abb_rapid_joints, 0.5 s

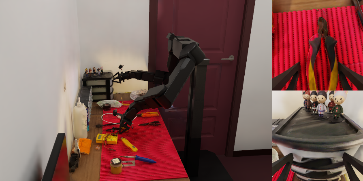R joints -3 23 -15 -89 -24 13 21, 489 -403 171, 98 0 -22, 0 -100 -1, 94. L joints 50 -41 -92 91 87 46 -21, 457 225 21, 49 -4 -87, -9 -100 0, 71. Camera 514 1786 862, -9 -93 -34, -99 10 0
T_ROB_R: MoveAbsJ [-2.5,23.2,-14.8,-89.4,-24.2,13.4,20.9], vmax, fine, tool0;
T_ROB_R: g_MoveTo 94.1;
T_ROB_L: MoveAbsJ [49.9,-40.7,-92.4,90.9,87.4,46.3,-20.6], vmax, fine, tool0;
T_ROB_L: g_MoveTo 70.6;

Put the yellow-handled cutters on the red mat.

T_ROB_R: MoveAbsJ [-2.6,23.0,-14.5,-89.0,-23.9,13.1,21.5], vmax, fine, tool0;
T_ROB_R: g_MoveTo 94.6;
T_ROB_L: MoveAbsJ [49.9,-40.4,-92.4,90.8,87.3,46.3,-20.6], vmax, fine, tool0;
T_ROB_L: g_MoveTo 69.1;
